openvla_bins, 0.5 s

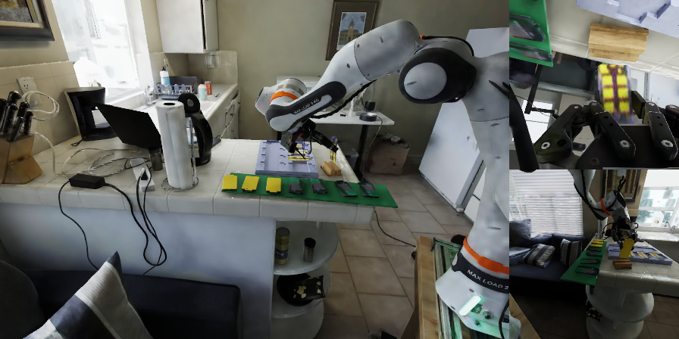R 299 -85 968, 82 49 28, -13 -33 94, 48. Camera 460, 1 -89 -45

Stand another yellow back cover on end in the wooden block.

128 137 132 127 123 126 22
